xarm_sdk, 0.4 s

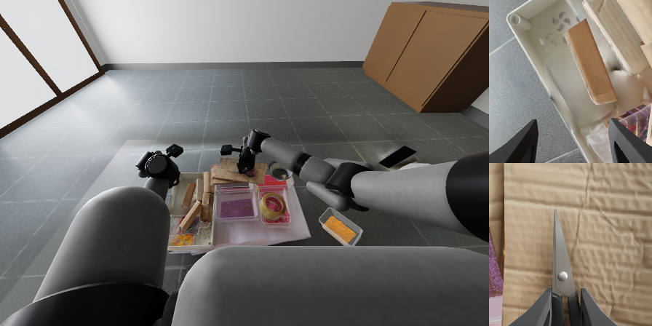R 562 81 334, 1 29 -96, 100 -9 -2, 20. L 469 348 383, 36 -2 -93, -42 -90 -14, 49. Base. Camera 64 59 894, 69 1 -72, 1 -100 -1
right.set_servo_cartesian([562.0, 81.4, 334.3, -178.9, -16.8, 84.8])
right.set_gripper_position(189)
left.set_servo_cartesian([469.3, 348.0, 382.9, -171.6, -19.2, -27.9])
left.set_gripper_position(464)
base.move(0.0, 0.0, 0.0)

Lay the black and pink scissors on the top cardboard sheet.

right.set_servo_cartesian([561.0, 81.7, 330.9, -178.7, -16.7, 84.6])
right.set_gripper_position(0)
left.set_servo_cartesian([469.3, 348.0, 382.7, -171.5, -19.2, -28.0])
left.set_gripper_position(473)
